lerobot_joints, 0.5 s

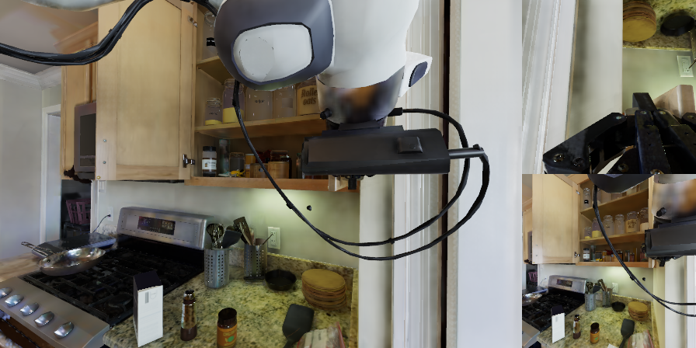R joints -10 -4 -47 -110 55 124 -88, 463 -459 519, 80 6 -60, -9 100 -2, 2. Camera 44 -480 530, 90 44 0, 44 -90 1
{"j1.pos": -10.2, "j2.pos": -3.8, "j3.pos": -46.7, "j4.pos": -110.4, "j5.pos": 54.5, "j6.pos": 123.9, "j7.pos": -88.5, "grip.pos": 2}

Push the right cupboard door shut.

{"j1.pos": -9.5, "j2.pos": -19.6, "j3.pos": -35.2, "j4.pos": -126.0, "j5.pos": 47.4, "j6.pos": 137.4, "j7.pos": -80.5, "grip.pos": 3}
